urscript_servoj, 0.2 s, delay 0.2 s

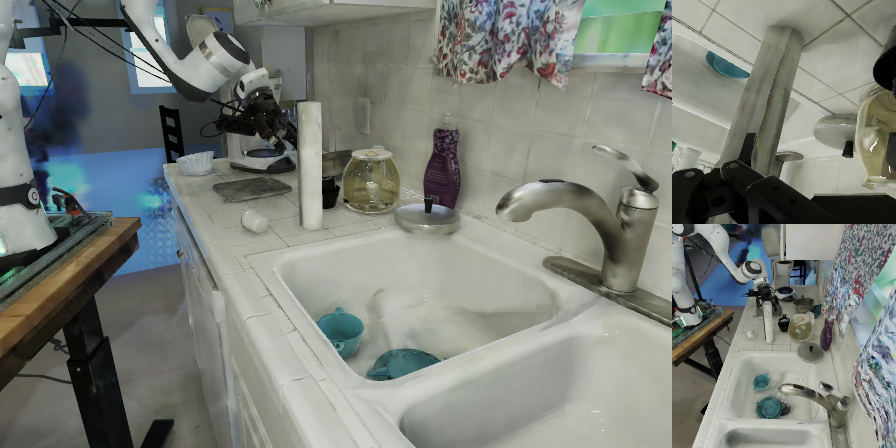R joints 47 15 -22 -125 -66 137 104, 596 146 153, 54 -51 -67, 48 84 -25, 88. Camera 675 -878 367, 2 93 -36, 100 -2 0
servoj([0.8235, 0.2658, -0.3900, -2.1848, -1.1584, 2.3931, 1.8090])
rq_move(0)

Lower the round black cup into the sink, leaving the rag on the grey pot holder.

servoj([0.9026, 0.4705, -0.3655, -1.9739, -1.1615, 2.2432, 2.0599])
